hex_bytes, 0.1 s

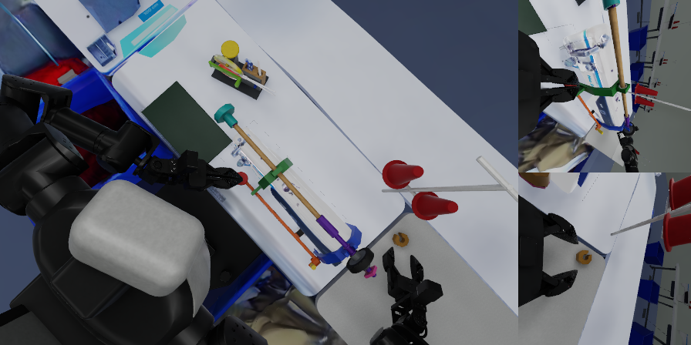R 470 1055 -193, 27 70 66, 92 1 -39, 66. L -62 939 43, 86 50 -7, 4 -22 -97, 0. Camera 1104, 0 100 7, 100 0 0

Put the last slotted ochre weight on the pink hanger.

7F87F78568117E17EA452800800800800800800FFF
